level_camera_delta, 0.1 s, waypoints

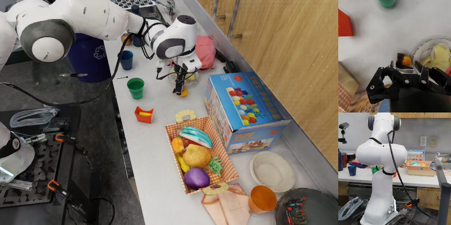R 51 761 750, -3 100 0, 21 0 98, 76. Camera 800, 0 78 62, 100 0 0

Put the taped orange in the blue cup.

R501504501500501498499
